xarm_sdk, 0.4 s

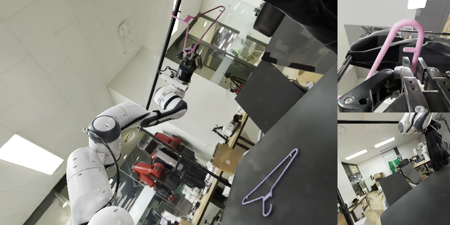R 743 -193 558, 8 -100 0, -2 0 -100, 16. Camera -60 -582 365, 68 71 17, 47 -24 -85
arm.set_servo_cartesian([743.4, -192.7, 557.9, -90.1, -1.0, -175.7])
arm.set_gripper_position(157)

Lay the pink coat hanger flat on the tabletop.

arm.set_servo_cartesian([743.3, -192.7, 575.7, -90.1, -1.0, -175.7])
arm.set_gripper_position(0)
